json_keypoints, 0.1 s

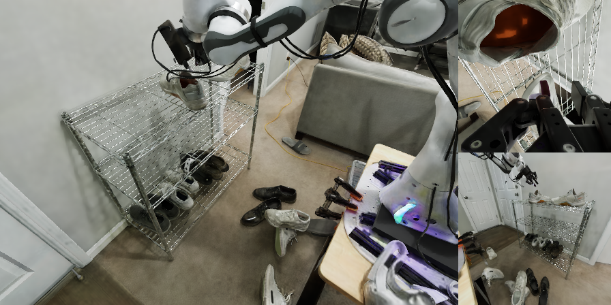R 821 69 322, 52 -39 -76, 78 -15 61, 29. Camera 204 665 650, 43 -57 -69, -79 -61 1
{"arm": {"points": [758.6, 115.9, 413.1, 801.7, 72.9, 306.8, 839.9, 65.3, 336.7]}}

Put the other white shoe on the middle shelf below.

{"arm": {"points": [766.5, 149.1, 404.9, 812.0, 101.0, 301.8, 848.4, 91.3, 334.3]}}
